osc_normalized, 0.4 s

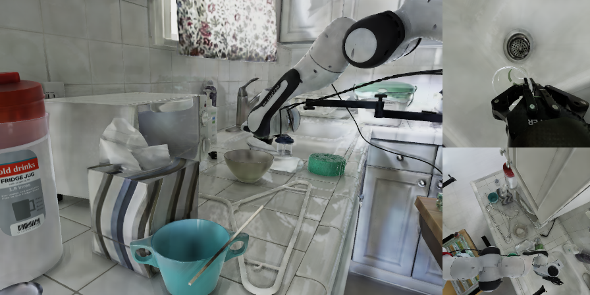R 612 -516 -117, 18 -22 -96, -59 75 -29, 8. Camera 405 610 257, 29 -93 -24, -95 -31 2

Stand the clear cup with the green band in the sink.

[-0.001, -0.002, -0.001, 0.000, 0.000, 0.000, 0.80]
